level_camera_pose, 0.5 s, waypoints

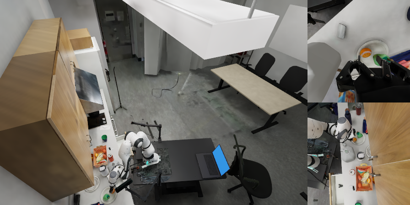R -471 1918 651, -17 98 -5, -16 -8 -98, 64. Camera 2001, 0 67 74, 100 0 0
R382979413483598495484492402064

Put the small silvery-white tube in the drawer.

R409986434490599509460504409064
